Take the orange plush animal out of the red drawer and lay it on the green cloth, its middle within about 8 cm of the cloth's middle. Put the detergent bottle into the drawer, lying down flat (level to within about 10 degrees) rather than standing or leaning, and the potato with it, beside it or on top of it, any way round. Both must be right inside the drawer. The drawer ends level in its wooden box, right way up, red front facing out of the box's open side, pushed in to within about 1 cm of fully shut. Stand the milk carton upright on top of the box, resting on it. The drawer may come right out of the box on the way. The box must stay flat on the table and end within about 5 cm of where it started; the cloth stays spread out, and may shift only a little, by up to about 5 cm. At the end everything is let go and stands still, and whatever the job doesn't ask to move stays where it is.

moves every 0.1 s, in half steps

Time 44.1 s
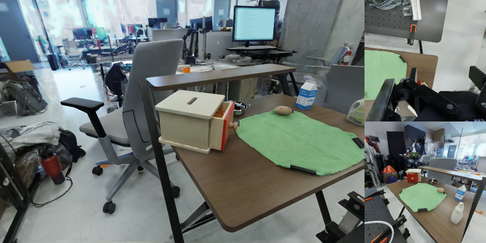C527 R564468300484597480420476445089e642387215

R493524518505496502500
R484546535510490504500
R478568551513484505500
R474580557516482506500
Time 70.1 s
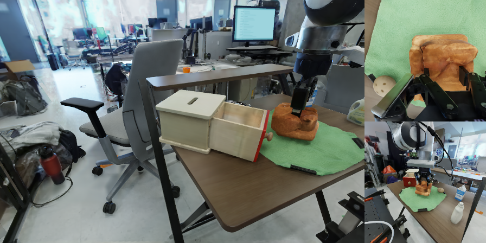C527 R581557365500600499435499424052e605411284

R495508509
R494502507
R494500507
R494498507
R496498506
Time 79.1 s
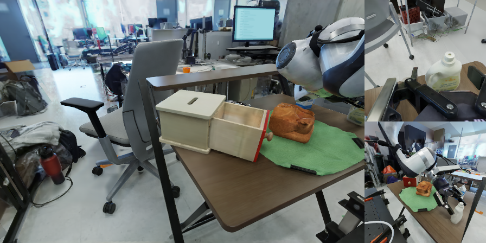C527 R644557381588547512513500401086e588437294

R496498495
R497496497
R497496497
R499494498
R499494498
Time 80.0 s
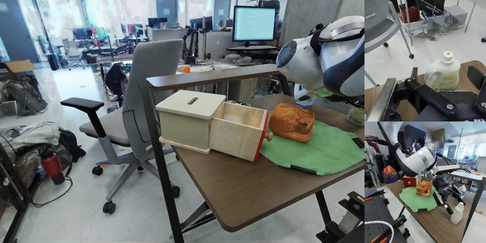C527 R643557381587547512513500401086e589437293

hold
hold
hold
R500498500499500498460
R500498500499500498460
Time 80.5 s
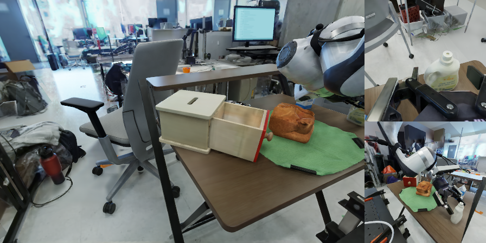C527 R643557381587548512513500401079e589437293

R500498500499500498460
R500498500499500498460
R500498500499500498460
R500498500499500498460
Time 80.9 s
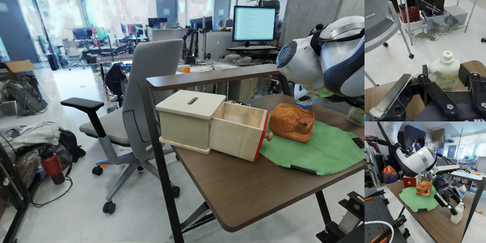C527 R643557381587547512513500401056e589437293

R500498500499500498460
R500500500499500498460
R499500503
hold
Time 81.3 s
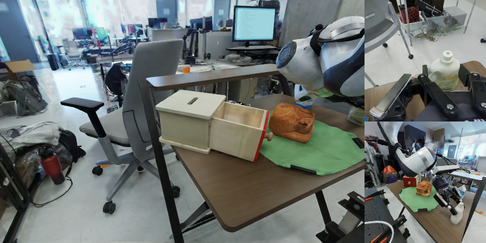C527 R643557381588547511513500401056e589436293

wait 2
R497474503
R494446502501500502490
R469412494503502512490
R447384483502506521490
R420376467503510533490
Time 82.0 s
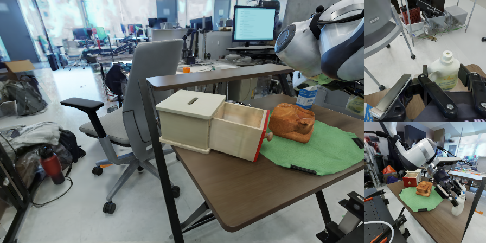C527 R639546383586550512512503401056e591429290

R402382448503514542490
R395416438502516545490
R398446435502516545490
R411472440499514539490
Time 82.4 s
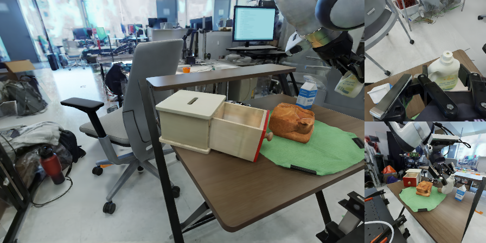C527 R623532378575566509504508400056e596414282

R417492442501514539490
R414502447501514539490
R421508453502512536490
R415508460504514540490
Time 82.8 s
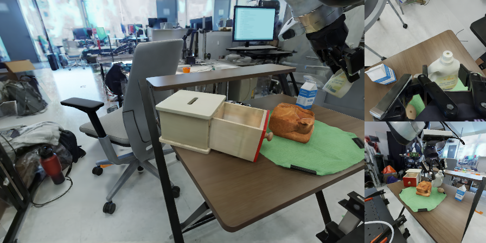C527 R611531372564577505497509400056e599409278

R412510462507514541490
R418508465508516540490
R417508464508516540490
R413508463509518542490
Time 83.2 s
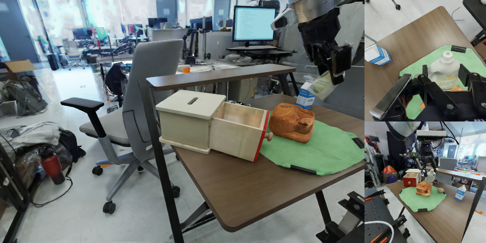C527 R598531368550586503490510401056e601405275

R420506465508518540490
R416506466508518540490
R413504465508518540490
R420504467508518538490
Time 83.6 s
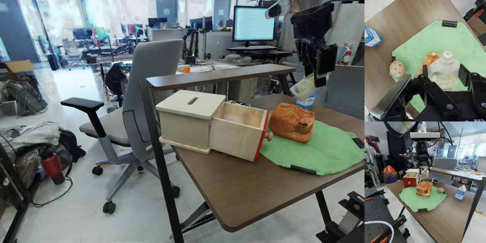C527 R584532364535594503483510402056e603403272

R418504465508518538490
R415504464508520540490
R421504468508518538490
R419502467508520538490
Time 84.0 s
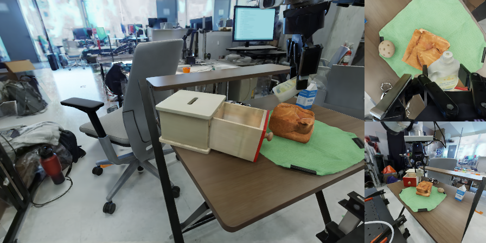C527 R571532360518598504475508403056e604401270

R417500468508520540490
R424500469508520538490
R424500469508520538490
R424500469508520538490
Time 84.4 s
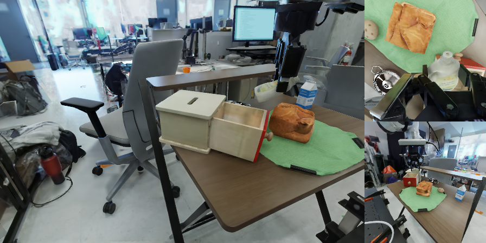C527 R557533356501600506467506406056e605399269

R429498472506518534490
R438498477507516532490
R451498482507512527490
R464498487506510524490
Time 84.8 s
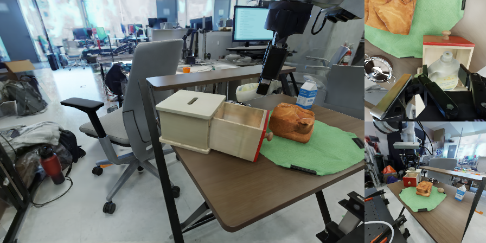C527 R546533352487599508461502408056e605399268

R476498489506510519490
R482498494504508516490
R494498496505506511490
R497498499504506509490
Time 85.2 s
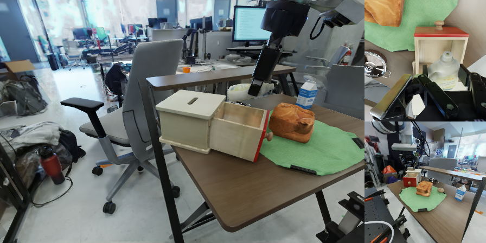C527 R541533350481598509458500409056e605399268

R497498499504506509490
R495498498505506511490
R495500498505506511490
R495500498504506509490
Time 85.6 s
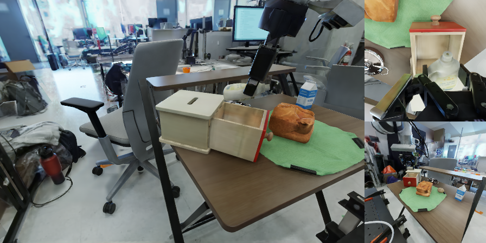C527 R539532349477597510457499410056e605399268

R502500499505504507490
R507500501504504505490
R510502504504504505490
R513502505503504503490
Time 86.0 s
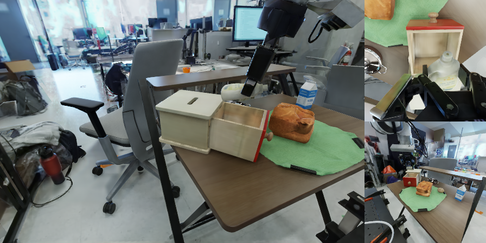C527 R537532349476596511456499410056e605399268

R513502505
R513502505
R512502503
R509500501
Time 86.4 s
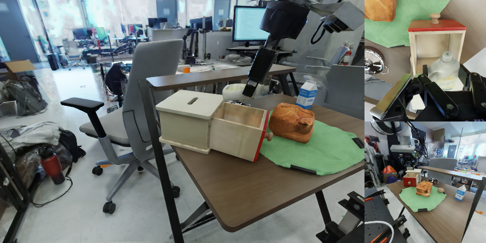C527 R539533350475596512455500411055e605399268

R504498500
hold
hold
hold
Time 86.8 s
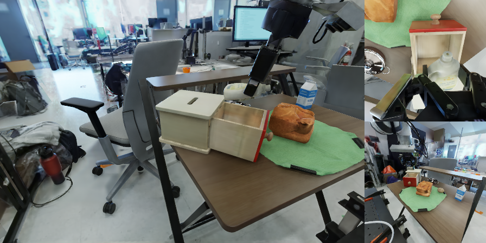C527 R539532350475596513455500411055e606399268

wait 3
R496528502
R493554503499500498490
R490574507
R486588508
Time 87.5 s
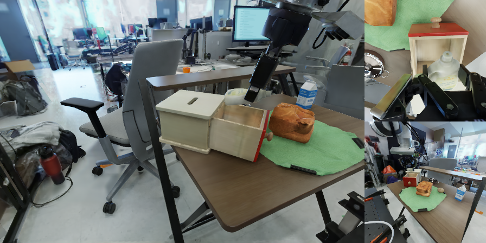C527 R540537349476596512455500411055e604400269

R484572509
R482562514
R481552517
R480536519
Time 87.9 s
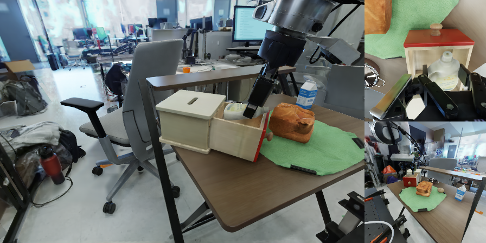C527 R540545348477596512455500411055e601404273

R482526519
R480526519
R476530521
R478536520
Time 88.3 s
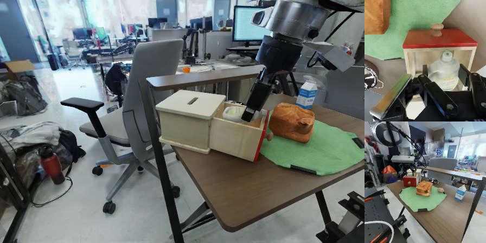C527 R539547348477596512455500411055e600405275

R480540519
R482540519
R482532519
R484530518
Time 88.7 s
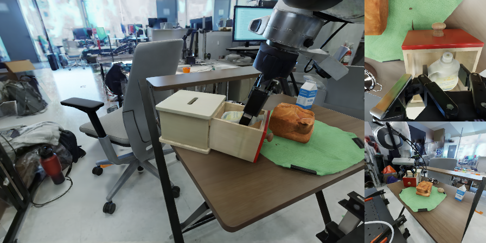C527 R538550349477596512455501411055e599407276

R483532516
R485536515
R485534515
R485528515
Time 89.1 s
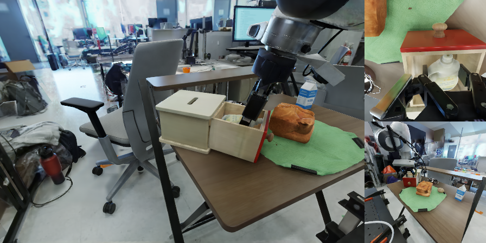C527 R538553349477596512455501411055e599409278

R485522515
R485518515
R487514514
R488514514
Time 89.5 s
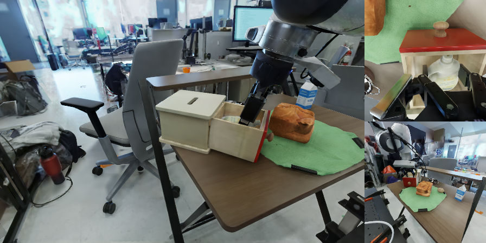C527 R537554350476596512455500411055e598410279

R491510510
R494506507
R496502502
hold
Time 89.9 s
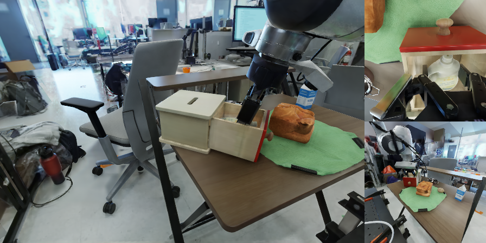C527 R536556351476596512455500411055e598412281

R501496497
R501496497
R501496497
R501496497
R501496497
R501496497
R503496497
R503496497
R503496497499498498514
R503496497499498498513
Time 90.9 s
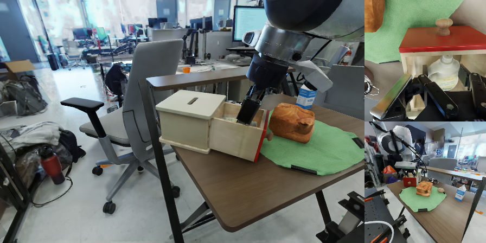C527 R536556351476596512455500411058e598412281

R503496497499498498513
R503496497499500498507
R503498497
R504500494
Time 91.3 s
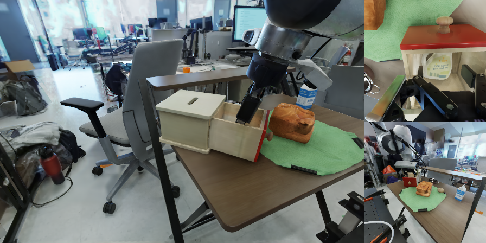C527 R536555351475596513455500411069e598412280

R504502494
R505502496
R505502496
R504500498
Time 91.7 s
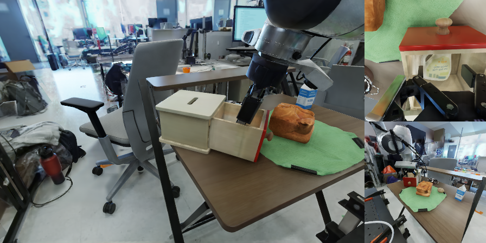C527 R536555351476596512456500410069e597412280

hold
hold
hold
hold
hold
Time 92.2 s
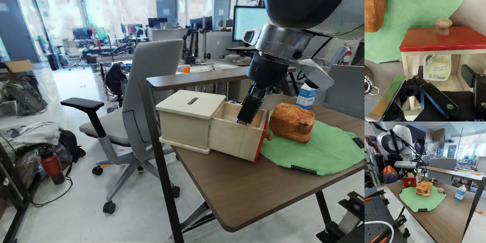C527 R537555351476596512455500410069e597411280

R502472499
R504444498
R520414511497508499505
R538396523495518498505
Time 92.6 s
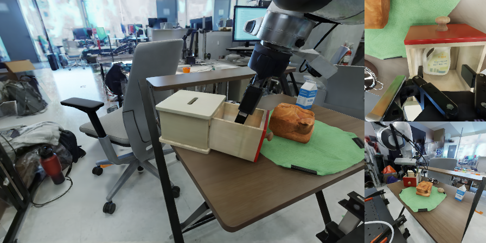C527 R538549352477597512453500412071e599408277

R559420540494528496510
R570450551491536495505
R563484545491532495505
R561504550491534495500
